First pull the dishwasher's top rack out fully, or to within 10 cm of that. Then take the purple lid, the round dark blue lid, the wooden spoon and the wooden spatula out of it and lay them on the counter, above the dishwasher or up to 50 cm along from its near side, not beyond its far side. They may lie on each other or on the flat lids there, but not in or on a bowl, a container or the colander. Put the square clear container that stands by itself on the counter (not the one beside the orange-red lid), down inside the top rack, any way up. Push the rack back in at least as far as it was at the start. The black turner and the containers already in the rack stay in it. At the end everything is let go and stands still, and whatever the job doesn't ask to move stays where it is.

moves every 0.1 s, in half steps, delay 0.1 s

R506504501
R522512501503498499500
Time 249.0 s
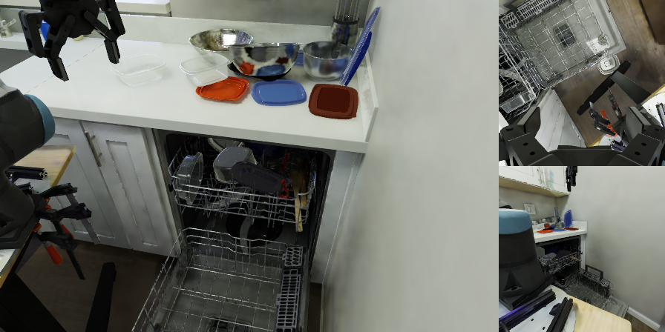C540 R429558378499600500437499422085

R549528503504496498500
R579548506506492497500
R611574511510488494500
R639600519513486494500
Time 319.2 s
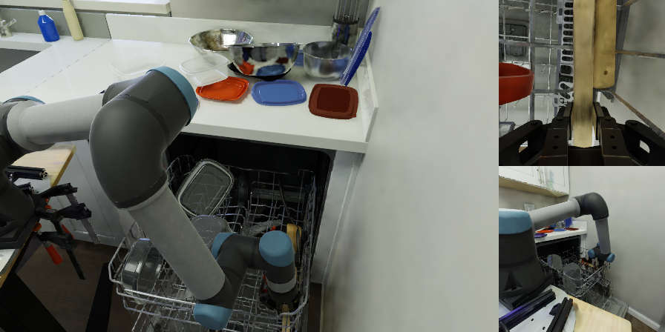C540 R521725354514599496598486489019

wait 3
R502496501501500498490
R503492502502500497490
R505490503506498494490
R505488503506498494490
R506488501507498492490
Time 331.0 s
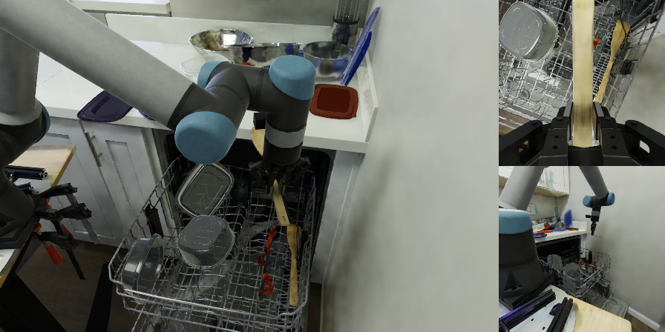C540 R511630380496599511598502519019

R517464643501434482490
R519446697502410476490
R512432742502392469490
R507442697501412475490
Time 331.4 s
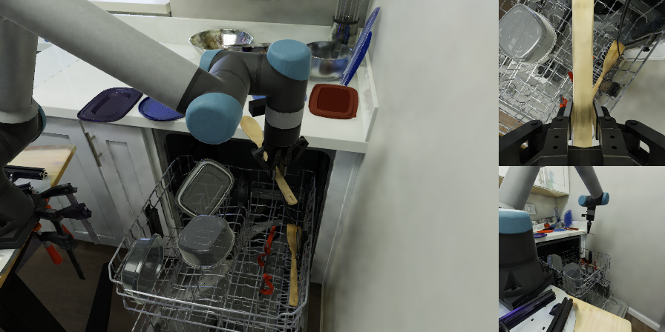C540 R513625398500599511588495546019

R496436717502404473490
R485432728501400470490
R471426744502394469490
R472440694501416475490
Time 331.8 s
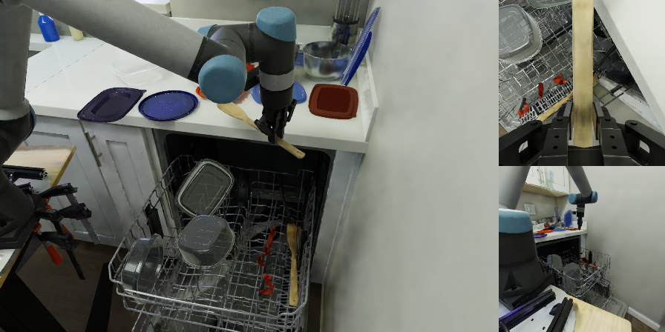C540 R513618425507599513561485578019

R466442684501420475490
R464448659501430478490
R468458629501444482490
R476468590501460487490
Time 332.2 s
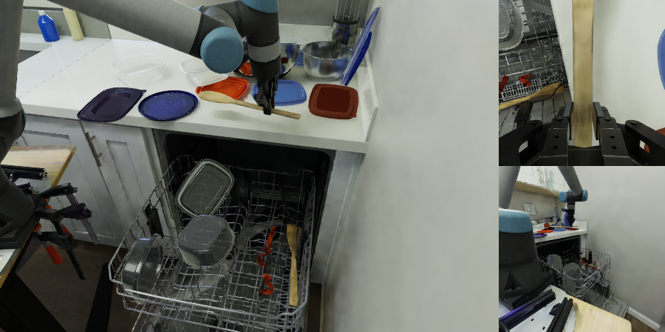C540 R508611449512598517528480594019

R485480554500476493490
R493488528500488496490
R497492514499494497490
R499494506
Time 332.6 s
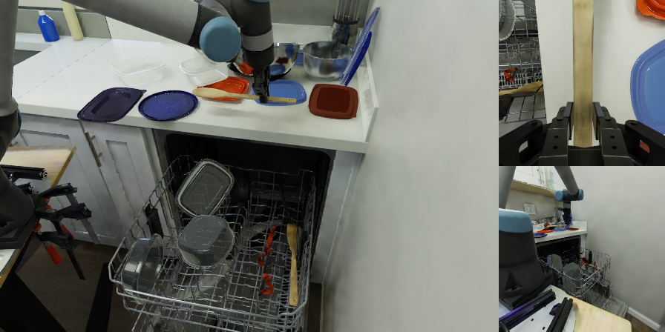C540 R507610454513597518521479596019

R499496502
R500496500
hold
hold
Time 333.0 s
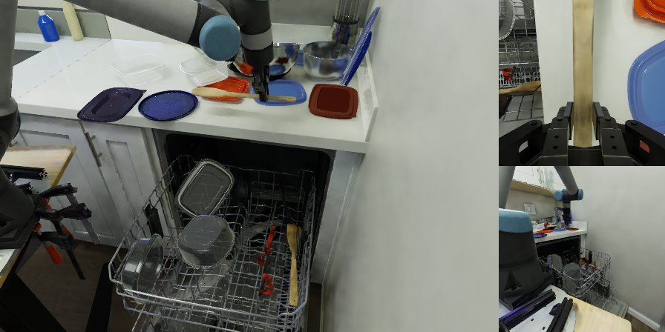C540 R507609454514597518520479596019

R503536499
R503604499
R498640499
R497628498
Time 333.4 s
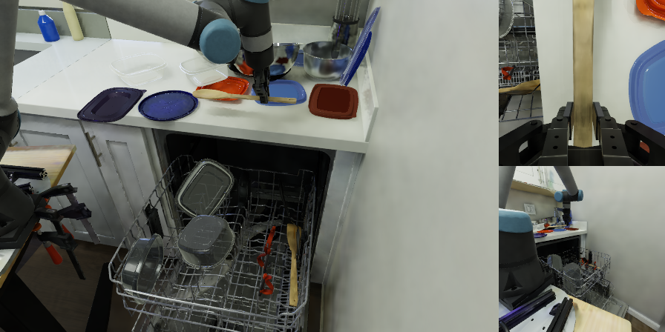C540 R508614454514597518520479596019

R494596499
R494560499
R494536499
R497520498
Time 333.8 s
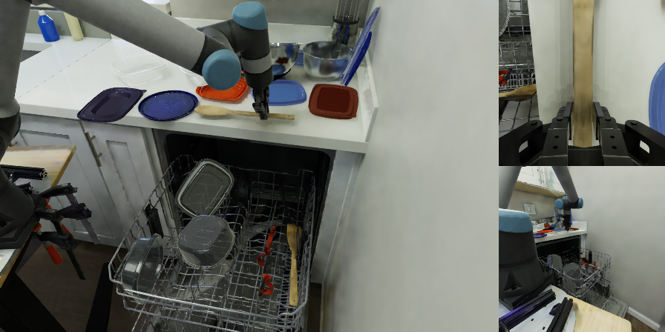C540 R507626454514597518520479596019

R498508499
hold
R500494500
R500492500
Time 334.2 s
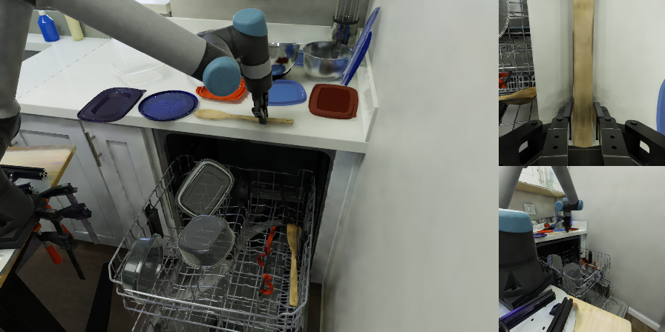C540 R507628454514597518520480596019

R500492500
R500492500
R503492499
R503492499
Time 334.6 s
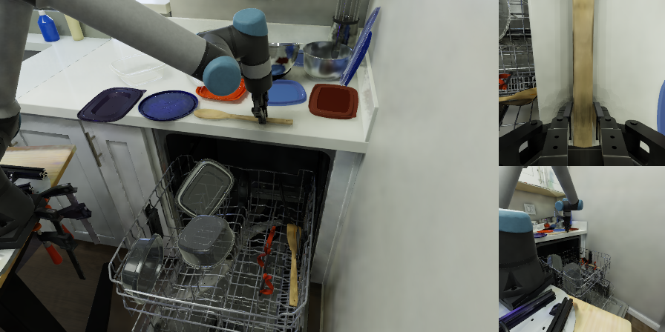C540 R507627454513598518520480596019

R504492500
R503494499
hold
hold
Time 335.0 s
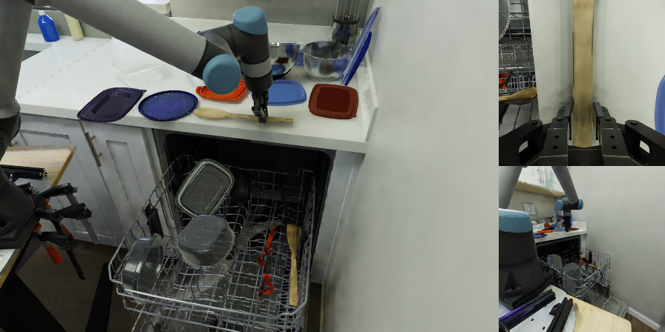C540 R507626454514597518520480596019

hold
hold
R500502500500500500517
R500502500502500501517
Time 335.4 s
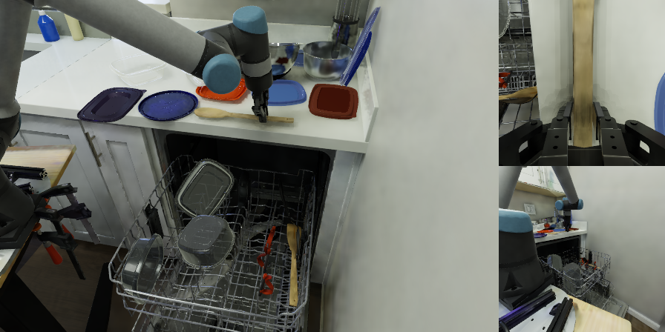C540 R507626454514597518520480596019

R500502500502500501517
R499502502502500501517
R499502502500500500511
hold
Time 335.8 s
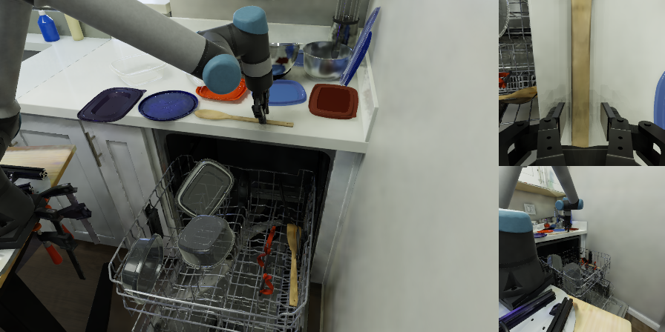C540 R507626454514597519520479596036

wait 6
R498492499
R498478499
R498466499
R500456500
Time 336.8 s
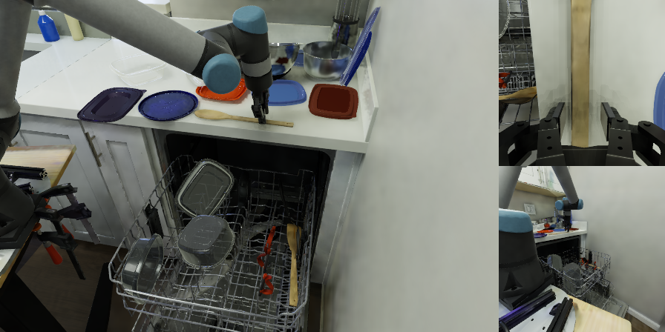C540 R507625454513597518520479596036

R503452499
R504450500
R504446500
R504444500
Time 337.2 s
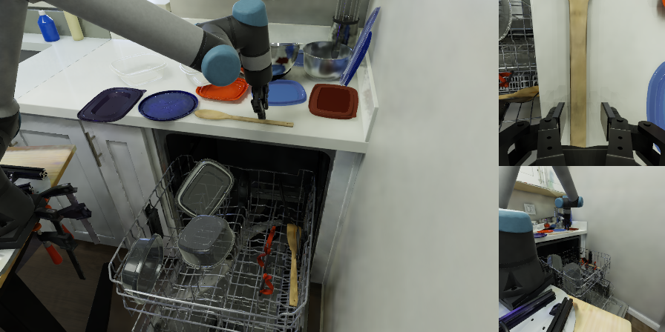C540 R507620454513597518520480596036

R503442499
R503446499
R503456499
R503468499
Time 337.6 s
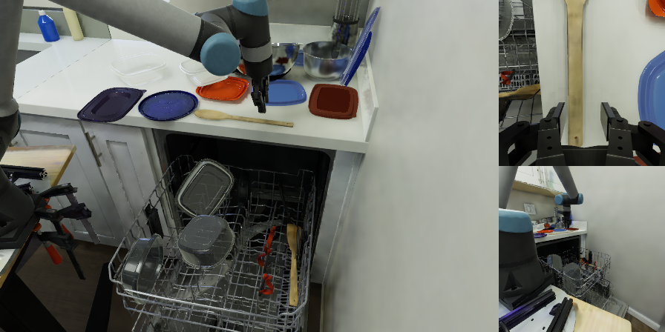C540 R507616454513597518520480596036

R504478500
R504484500
R504486500
R503488499
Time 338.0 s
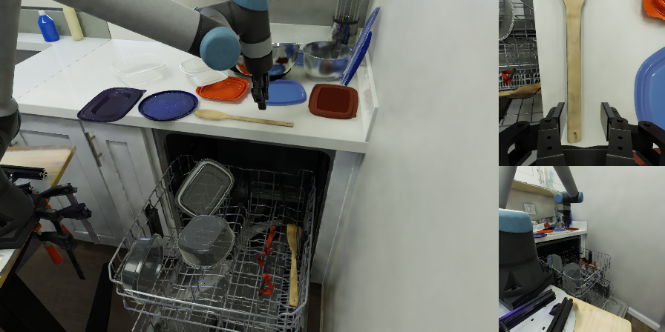C540 R507614454513597518520480596036

R503492499
R500496500
hold
hold
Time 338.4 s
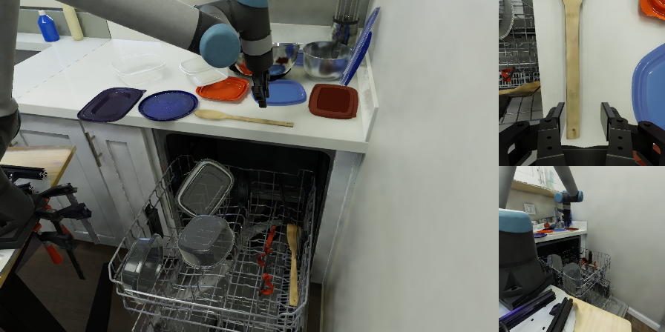C540 R507612454514597518520479596036

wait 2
R508508477499510502500
R528522415496534507500
R548540332491566511500
R561558252487596515500
R549552281488584514500
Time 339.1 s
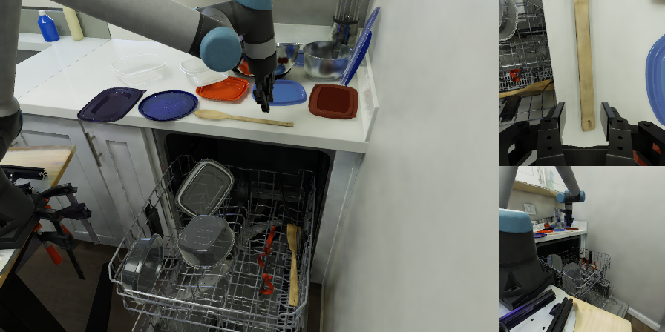C540 R512615438514598512542483589036

R543558252486596513500
R530556254486594513500
R519550285488584509500
R510538342491562508500
